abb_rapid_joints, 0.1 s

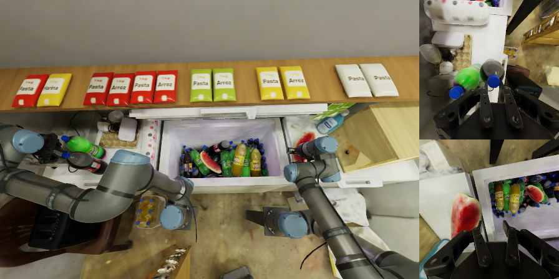R joints -80 -71 -132 -57 88 -167, 390 -381 681, 18 -1 -98, 7 100 0, 54. L joints -13 -107 -68 -96 90 157, 263 870 853, -1 -1 -100, -99 -16 1, 30. Camera 64 91 1627, 38 4 -92, 6 -100 -2
T_ROB_R: MoveAbsJ [-80.1,-71.4,-132.0,-56.9,87.6,-167.0], vmax, fine, tool0;
T_ROB_R: g_MoveTo 53.9;
T_ROB_L: MoveAbsJ [-12.9,-106.6,-68.1,-96.0,90.2,157.3], vmax, fine, tool0;
T_ROB_L: g_MoveTo 29.5;

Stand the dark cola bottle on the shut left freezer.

T_ROB_R: g_MoveTo 53.6;
T_ROB_L: MoveAbsJ [-12.9,-106.3,-69.7,-94.2,90.1,157.2], vmax, fine, tool0;
T_ROB_L: g_MoveTo 0.0;
